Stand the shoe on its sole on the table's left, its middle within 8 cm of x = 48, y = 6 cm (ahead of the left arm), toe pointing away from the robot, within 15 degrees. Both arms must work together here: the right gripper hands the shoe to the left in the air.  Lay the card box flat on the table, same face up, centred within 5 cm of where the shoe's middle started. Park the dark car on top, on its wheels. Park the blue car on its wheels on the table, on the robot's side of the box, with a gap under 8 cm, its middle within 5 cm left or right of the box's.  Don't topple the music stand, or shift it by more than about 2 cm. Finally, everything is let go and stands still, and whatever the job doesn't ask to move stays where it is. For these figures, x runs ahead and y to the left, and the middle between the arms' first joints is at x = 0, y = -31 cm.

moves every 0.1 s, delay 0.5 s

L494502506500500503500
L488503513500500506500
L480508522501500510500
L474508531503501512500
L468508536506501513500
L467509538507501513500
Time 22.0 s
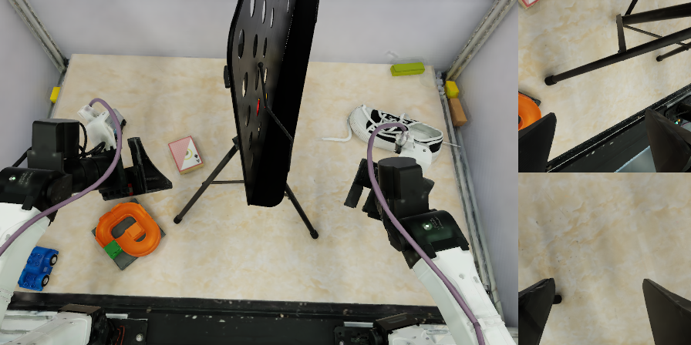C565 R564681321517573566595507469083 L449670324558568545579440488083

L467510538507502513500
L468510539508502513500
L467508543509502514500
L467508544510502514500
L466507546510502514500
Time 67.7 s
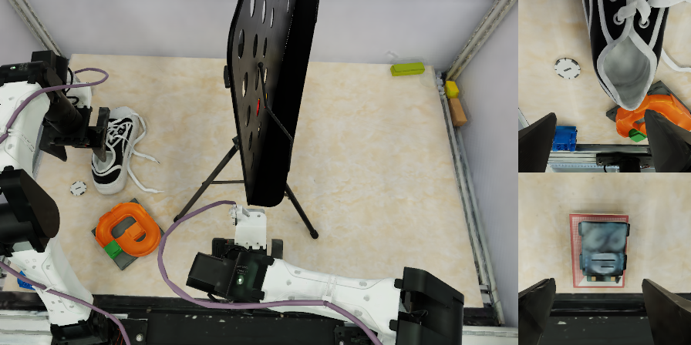C565 R496702288502585552600499497082 L398691346500600510600500499083

L484509459498506499500
L484510459497507499500
L484511458496508499500
L483510458496508499500
L482509457497507499500
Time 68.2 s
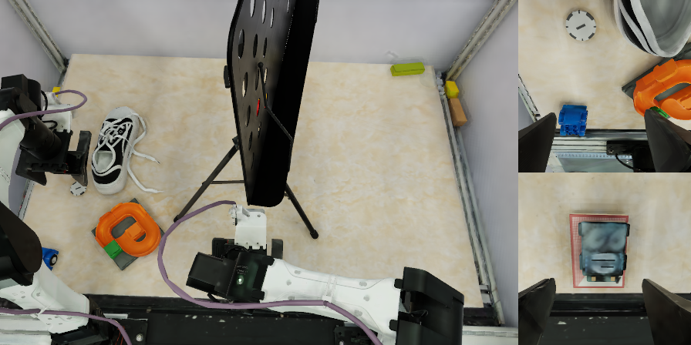C565 R496702288502585552600499497082 L392691332499600508600501498083

L482507455497506500500
L483507454498506500500
L485508456498506500500
L487510461499505500500
L490510469499505500500
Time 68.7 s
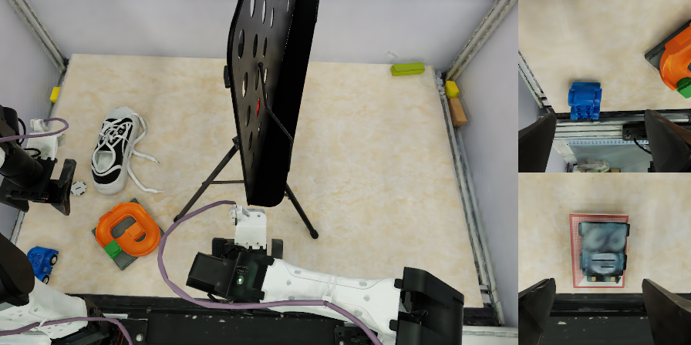C565 R496702288502585552600499497082 L384694315500600501600500491083

L492512476500504499500
L494513481500504499500
L496514483
L498514486
L499512488
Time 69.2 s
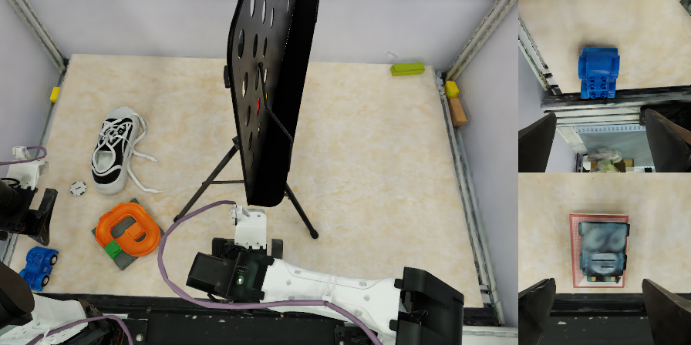C565 R496702288502585552600499497082 L377695301500600498599500488083

L500509491
L500510491
L501511491
L501513491
L502512492
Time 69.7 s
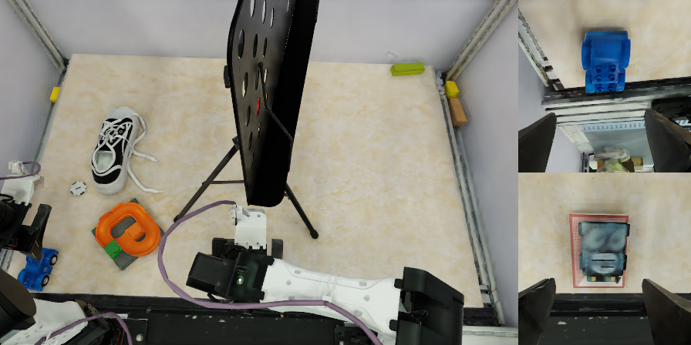C565 R496702288502585552600499497082 L374698296501600497599499485083

L502509494
L503507495
L503505496
L504505495
L504505495
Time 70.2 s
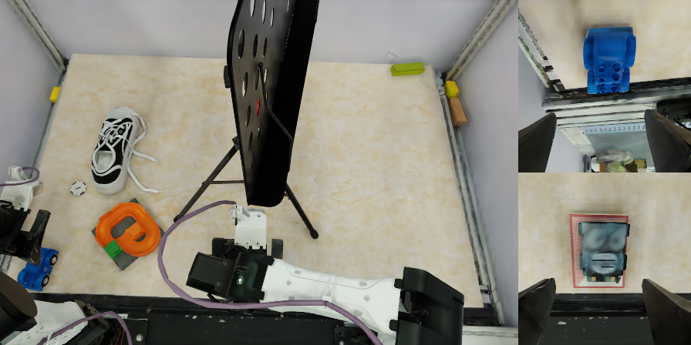C565 R496702288502585552600499497082 L373700294501600498599499484083

L504505496
L503503498
L502502501
hold
hold
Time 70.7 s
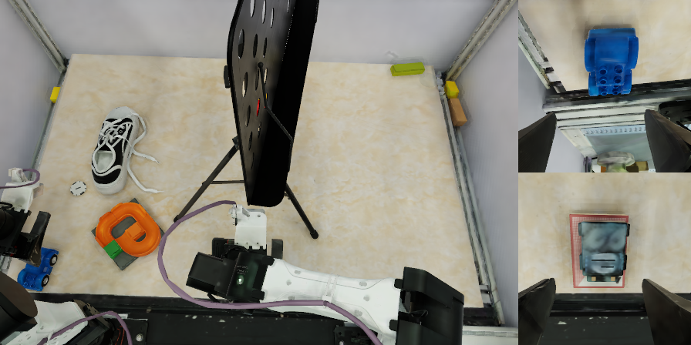C565 R496702288502585552600499497082 L373701293500600498599499484083

hold
hold
hold
hold
hold
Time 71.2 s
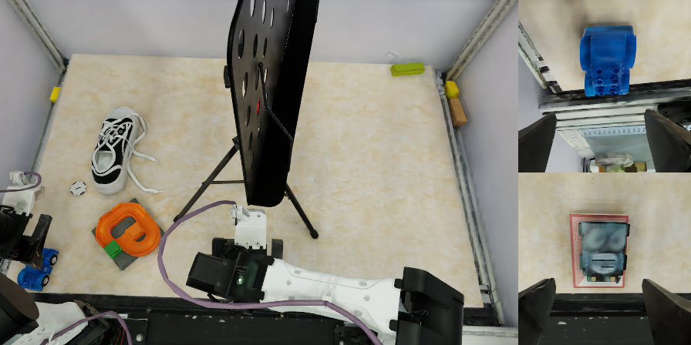C565 R496702288502585552600499497082 L374702293500600498599499484083

L502501499504500500500
L503503499509500499500
R500509501 L504508499513501499500
R499518502 L503512502515501499500
R499527503 L502519506512502499500
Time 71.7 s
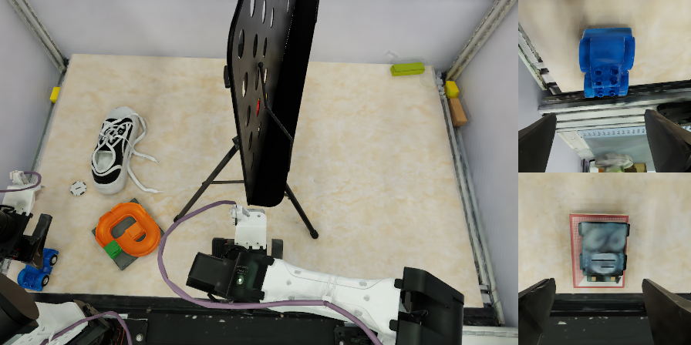C565 R496702288502585552600499497082 L374702293501600499599499484083

R497530505 L500522509509503499500
R495529506 L498522510506503500500
R494525508 L496519509505502501500
R493520508 L495517508503501501500
R494517507 L496515506
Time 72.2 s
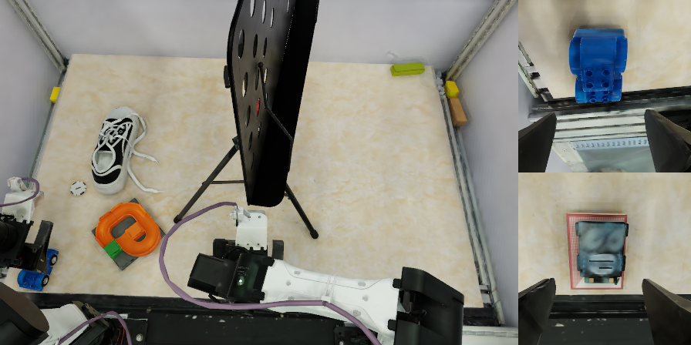C565 R497705288503585552600499497082 L376705291503599510599498486083

R496515506 L496514505
R497515505 L497514504
R498512504 L498511504
R498512504 L499511504
R499513504 L499511503
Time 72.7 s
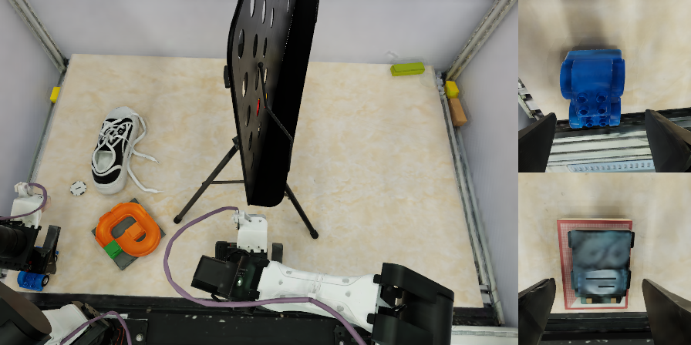C565 R497713289503585552600499496082 L377711292503599515599499484083

R499512504 L500511503
R500511503 L500509502
R499508503 L500506503
R499506502 L500505502
R500506502 L501505502
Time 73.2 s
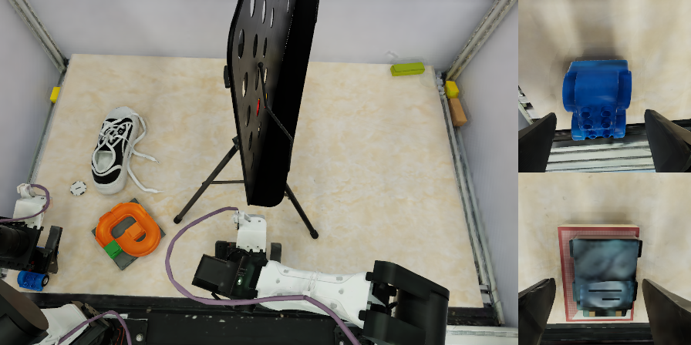C565 R496715290502585553600500496082 L376714293502599516599500484083

R500506502 L501505502
R500505501 L501504501
R500504500 L501503501
R500502499
hold
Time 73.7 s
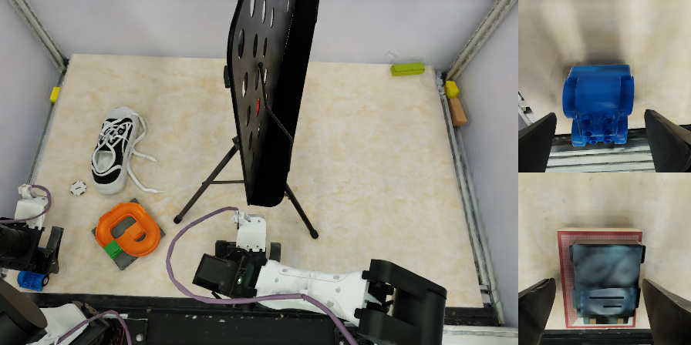C565 R496717291502585553600500496082 L376715293502599516599500484083

hold
hold
hold
R500500499499500500460 L500500499500500500460
R500500499500500500460 L500500500500500500460
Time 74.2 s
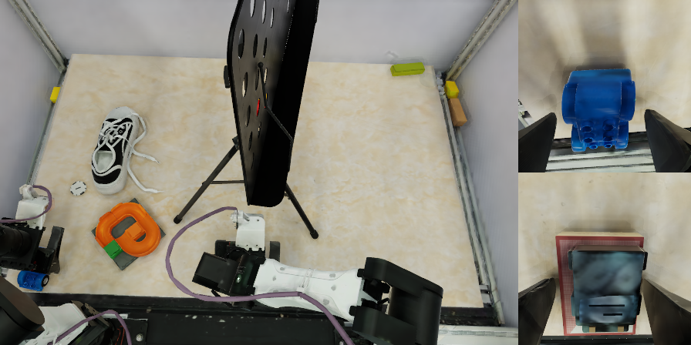C565 R496718291502585553600499497082 L376717293503599515599499484083

R500500499500500500460 L500499500500500500460
R500500499500500500460 L500499500500500500460
R499500500500500500460 L500499500500500500460
R500500499500500500460 L500499500500500500460
R499500499
R499500500
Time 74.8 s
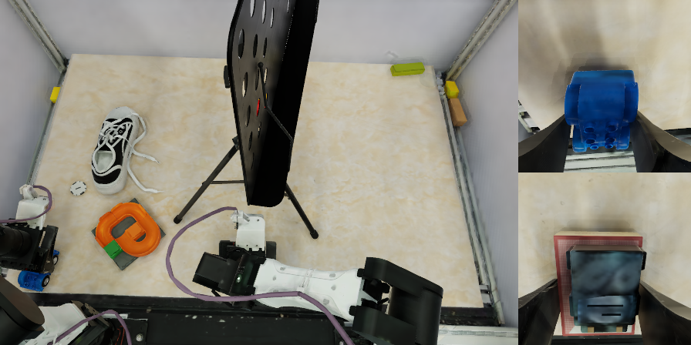C565 R496718291502585552600499497065 L376717293503599515599499484054

R500492500 L501492500
R501486500 L502485500
R511471501 L512472500
R520457502 L521459502
R531450505 L531456505502499502490
R536450509502500503490 L537461504502497502490
R539460509 L540471500500495500490
R546473508 L542479496498494500490
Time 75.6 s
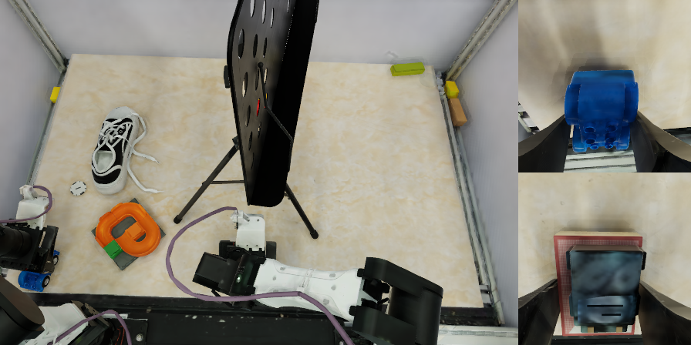C565 R497718291503585552600498497066 L377716292505599514599497484054

R547480508499498497490 L542484495498493500490
R547482509 L542487494498493501490
R545481512 L543490492498492501490
R544482513 L543493490497492501490
R542484514501497500490 L542495490496491502490
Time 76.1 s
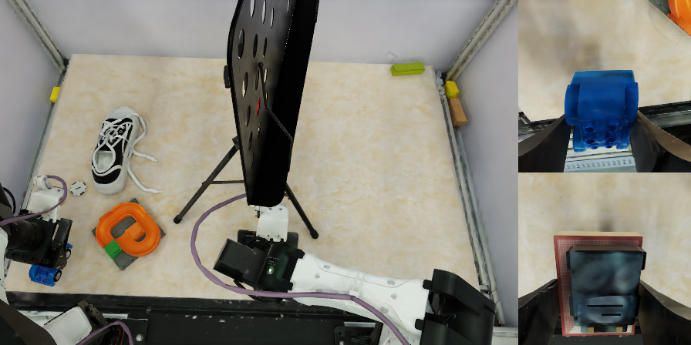C565 R509703293501585553600501496066 L392704295505598517598498480054

R541487517500496499490 L541495490497491502490
R539488519500495499490 L540496491498490503490
R537489521500495499490 L539496491499490503490
R534491524501494500490 L539497492499489503490
R531491528502493501490 L538497493500489503490
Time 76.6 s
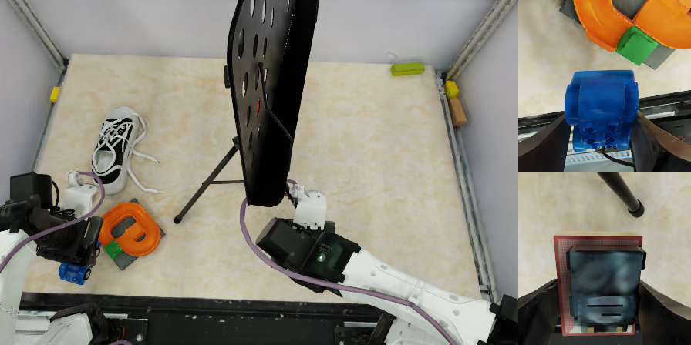C565 R527698298504586552600500493066 L410700294506598517597498477054

R527491532503493502490 L538496495501489503490
R524492537504492503490 L538496497501489503490
R520492541505492503490 L540495500503489503490
R518493544505492503490 L541492504505489503490
R516492549506492503490 L544491508506490502490
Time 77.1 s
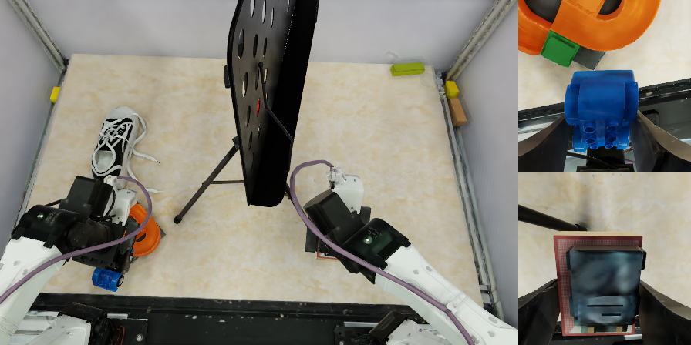C565 R545696305507587549600497491066 L429699290507599514597497476054

R514487555508493504490 L546491510507490501490
R514483559510493504490 L546492512507490500490
R514483561511494503490 L548494513508490499490
R514485560511494503490 L549494514508490498490
R515487559511495502490 L550495515508491498490
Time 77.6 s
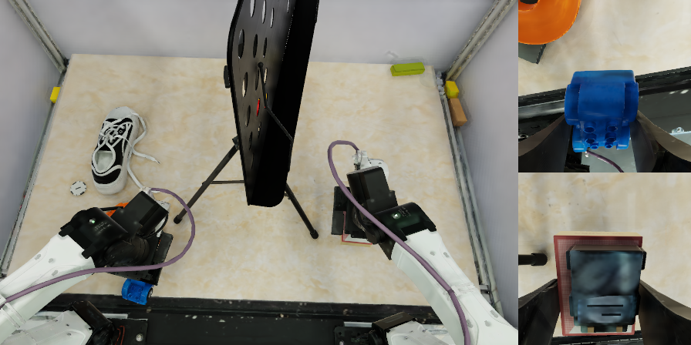C565 R558699314507590544600496492066 L444700284502600509597500477054

R516487560510495502490 L551496517508491498490
R517487561510495502490 L551497519508491498490
R517486562511496502490 L551497520508491498490
R518487561511496502490 L550500522507491498490
R518488559510496501490 L549501523507491498490
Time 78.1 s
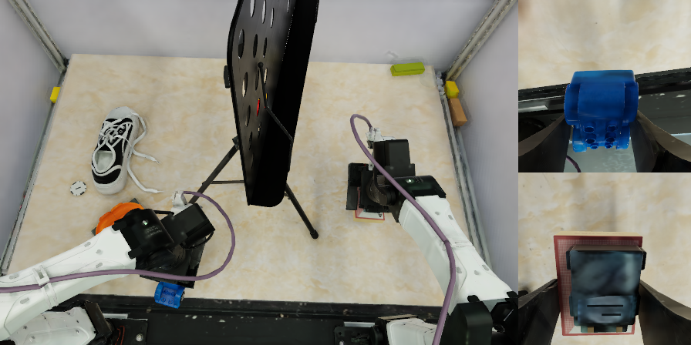C565 R567701330504590543600498494066 L463701283500600509598502481054

R519488559510496501490 L548503524507491498490
R520489559510497501490 L543507523507491498490
R521489558510497501490 L539511522507492498490
R521489557510497501490 L535513521507492499490
R522491557509497501490 L526516519507494499490
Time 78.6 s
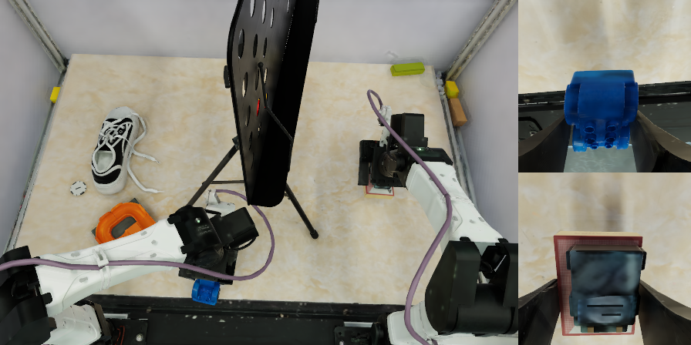C565 R575703345504590544600499494066 L479703286499599510599503487054

R522493555509497501490 L520517517508495498490
R522495552508497501490 L514517515508496498490
R521501547507497501490 L509515513507497498490
R520505544506497501490 L504517510506498500490
R515504537506497501490 L500514508505498501490
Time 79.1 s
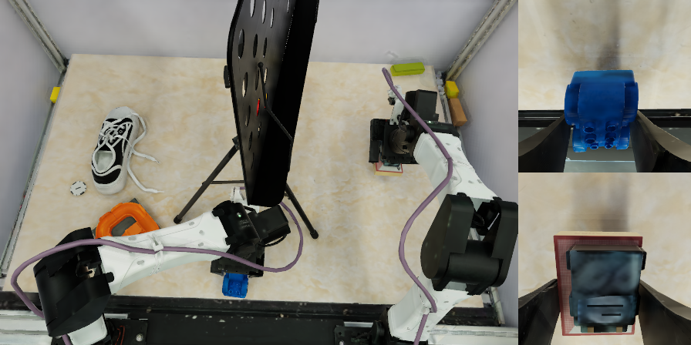C565 R584706362503589545600499495066 L492710289497599510600504494054

R510505529506497501490 L500509508505498501490
R505506522506497501490 L501504508506498501490
R502503519508497501490 L501504508505498501490
R502502520509498500490 L501504508505498501490
R501503518508498501490 L500504508505498501530
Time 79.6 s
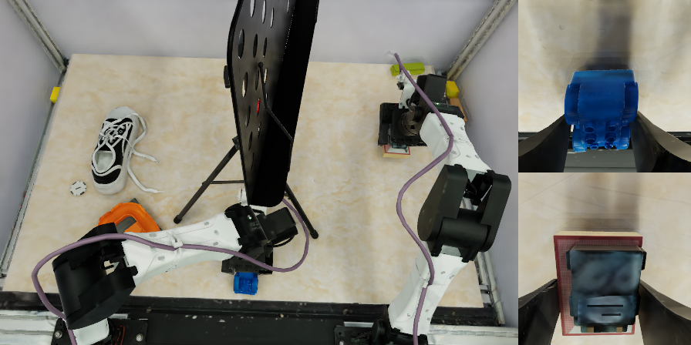C565 R593713376503588547600499495066 L495716291499599512600501496054

R501505514507498501490 L500503508505499501530
R500504511505498501490 L500503508505499501528
R500503509504499501490 L499500504
R500503508504499501490 L498488500502500498500
R500503508504499501490 L498478497502500495500
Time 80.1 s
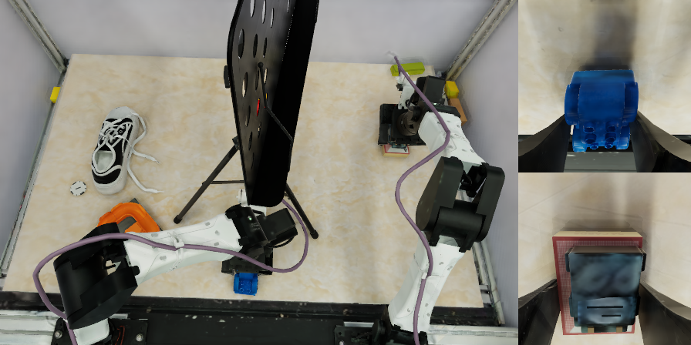C565 R594718379503588548600499496066 L496717291499599513600501496067

R500503508504499501518 L498464496504501491500
R500502508504499501518 L499449497506501487500
R500498507504499501517 L490444499508505488500
R500494504503499501500 L478448500509507491500
R499491502503499500500 L470460499508509496500
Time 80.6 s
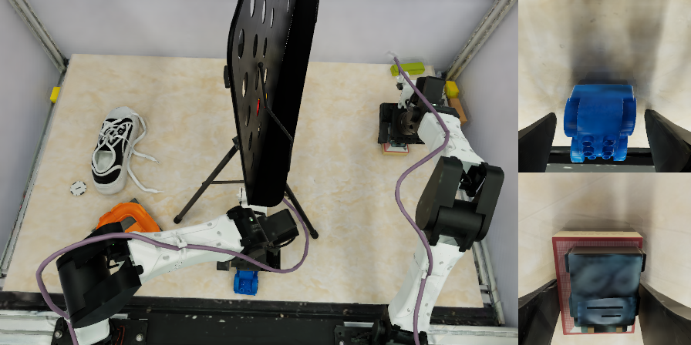C565 R594718379503587548600499496066 L495718293498598517600502498083

R499479499504499500500 L460471500507511500500
R499467496506499499500 L456477501507512501500
R498456493507499499500 L450480504508513502500
R493449485506499499500 L449479505508513502500
R489442481506498499500 L451477505509514502500
